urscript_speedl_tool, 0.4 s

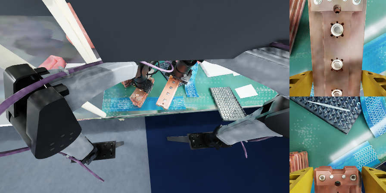R 186 372 291, 18 93 31, 87 -1 -48, 60. L 9 445 272, 11 97 22, 88 0 -47, 60. Camera 557, 4 90 43, 100 -5 0

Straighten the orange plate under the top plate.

speedl(in_tool([0.000, 0.000, 0.000, 0.00, 0.00, 0.00]), a=5) # right
rq_move(202) # right
speedl(in_tool([0.001, 0.000, -0.001, 0.00, 0.00, 0.00]), a=5) # left
rq_move(201) # left
